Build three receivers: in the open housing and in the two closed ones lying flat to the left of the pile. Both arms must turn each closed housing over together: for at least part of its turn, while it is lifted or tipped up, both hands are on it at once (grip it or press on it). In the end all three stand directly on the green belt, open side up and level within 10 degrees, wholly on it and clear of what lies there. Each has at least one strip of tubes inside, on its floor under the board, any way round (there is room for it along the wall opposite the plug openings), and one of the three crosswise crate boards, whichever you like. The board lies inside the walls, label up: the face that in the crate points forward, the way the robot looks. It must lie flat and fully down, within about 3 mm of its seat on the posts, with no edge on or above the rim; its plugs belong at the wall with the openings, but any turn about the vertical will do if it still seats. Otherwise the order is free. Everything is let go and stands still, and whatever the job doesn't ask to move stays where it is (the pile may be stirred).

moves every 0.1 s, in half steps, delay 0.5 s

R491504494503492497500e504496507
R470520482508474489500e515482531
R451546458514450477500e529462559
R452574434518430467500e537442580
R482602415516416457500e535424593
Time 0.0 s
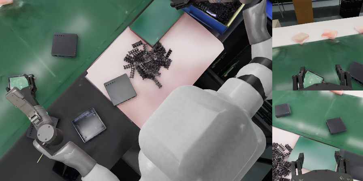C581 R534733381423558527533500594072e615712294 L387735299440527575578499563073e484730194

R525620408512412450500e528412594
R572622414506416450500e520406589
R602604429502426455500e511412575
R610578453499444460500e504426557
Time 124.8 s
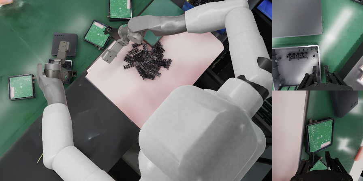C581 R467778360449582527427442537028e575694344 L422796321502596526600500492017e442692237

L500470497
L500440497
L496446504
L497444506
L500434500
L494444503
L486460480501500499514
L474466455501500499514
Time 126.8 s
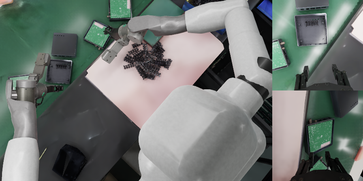C581 R467778361449582527427442537028e575694344 L409765295502597525600500492060e423673206

L470464451
L481476471
L486480478
L487480476
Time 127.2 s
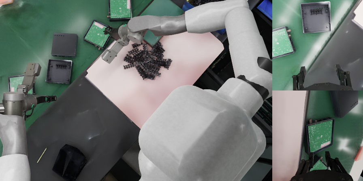C581 R467778361449582527427442537028e575694344 L404759285502597526600500492072e422668198

L484480476
L490484482
L491486486
L493490487
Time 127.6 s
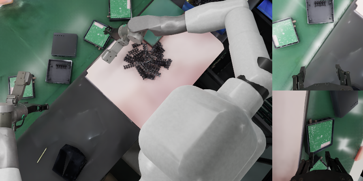C581 R467778361449582527427442537028e575694344 L400754278502597525600500491072e422663191

L493490490
L494492492e500484494
L496492493e501482496
L494490492
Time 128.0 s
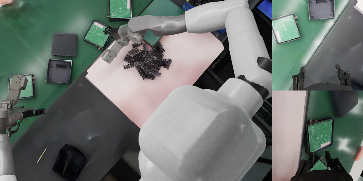C581 R467778361449582527427442537028e575694344 L397751273502597525600500492072e422661188

L494490492
L497494494
L499496499
hold
